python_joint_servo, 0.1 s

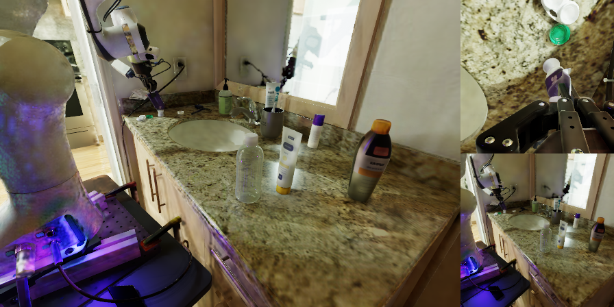R joints 19 20 25 -118 -30 155 70, 491 460 115, 31 18 -93, 5 98 20, 4. Camera -17 -506 327, 66 61 -45, 68 -73 2
arm.servo_j([0.331, 0.348, 0.433, -2.058, -0.530, 2.697, 1.223])
arm.gripper.move(0.004)

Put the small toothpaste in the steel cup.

arm.servo_j([0.308, 0.306, 0.463, -2.061, -0.480, 2.662, 1.182])
arm.gripper.move(0.000)
